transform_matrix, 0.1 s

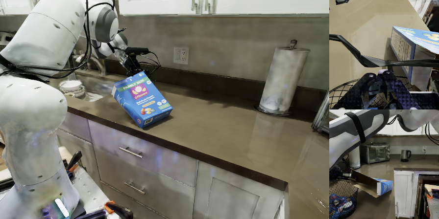R 549 218 122, -4 -86 -51, -99 -4 13, 41. Camera -25 -490 427, 63 63 -45, 71 -70 1
matrix: 0.129 -0.991 -0.035 0.549 -0.513 -0.036 -0.858 0.218 0.849 0.129 -0.513 0.122; gripper: 0.041

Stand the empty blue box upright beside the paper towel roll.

matrix: 0.110 -0.993 -0.035 0.542 -0.535 -0.030 -0.844 0.214 0.838 0.111 -0.535 0.122; gripper: 0.003
